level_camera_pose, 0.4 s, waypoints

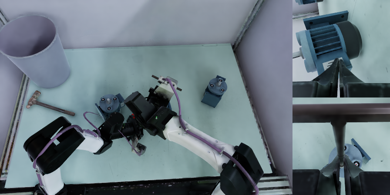R 68 727 396, 34 39 86, 89 15 -42, 7. L 17 862 362, 88 35 33, -33 94 -12, 2. Camera 926, 2 88 47, 100 -2 0
R517682349534539586589515458007 L504716340588535533467594488002

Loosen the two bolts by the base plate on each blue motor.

R522687348544535583588503452000 L504716340587535533467594488002
